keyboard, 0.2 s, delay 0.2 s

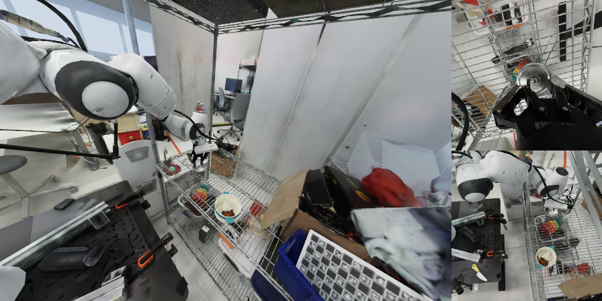R -126 521 679, -1 100 -3, -81 -2 -58, 46. Camera 576, 6 50 86, 99 -11 0

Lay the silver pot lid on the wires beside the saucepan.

-
